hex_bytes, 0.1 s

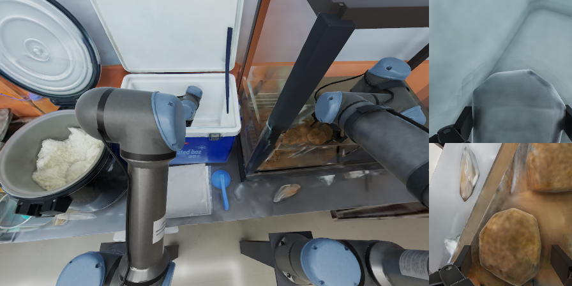R 439 611 373, -6 100 -3, -52 -1 85, 83. L -180 877 465, -35 83 -43, -58 17 80, 87. Camera 942, 2 88 47, 100 -3 0

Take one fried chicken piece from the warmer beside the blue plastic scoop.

7FD7FD81C8008008000E180080080080080080000A
